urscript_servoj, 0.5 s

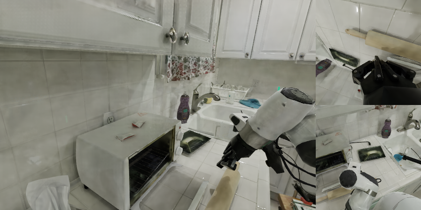R joints -8 -29 1 -166 -34 160 25, 421 -64 90, 40 -26 -88, 10 96 -24, 0. Camera 484 503 471, 31 -90 -29, -94 -34 4
servoj([-0.1414, -0.5110, 0.0111, -2.9040, -0.5971, 2.7883, 0.4395])
rq_move(254)

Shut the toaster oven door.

servoj([0.0825, -0.3561, -0.1880, -2.8017, -0.2382, 2.7226, 0.3351])
